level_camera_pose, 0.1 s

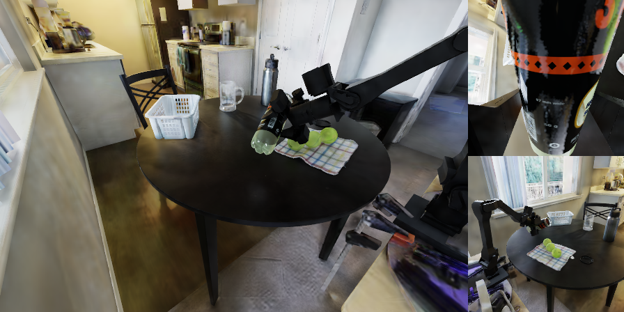R 123 273 585, -70 53 47, 64 77 8, 71. Camera 410, 0 56 83, 100 0 0
R531568396430553547564577508071

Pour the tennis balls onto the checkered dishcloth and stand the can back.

R533568393426543552565564540060
